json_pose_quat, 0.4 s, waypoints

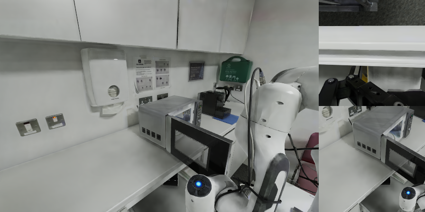R 278 346 -145, -4 -11 -99, 0 99 -11, 88. Camera 136 648 534, 75 -59 -31, -62 -78 -1
{"arm": {"position": [0.278, 0.346, -0.145], "rotation": [0.020, -0.002, -0.998, 0.055], "gripper": 0.088}}

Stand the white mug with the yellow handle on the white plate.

{"arm": {"position": [0.280, 0.351, -0.162], "rotation": [0.018, -0.002, -0.999, 0.043]}}
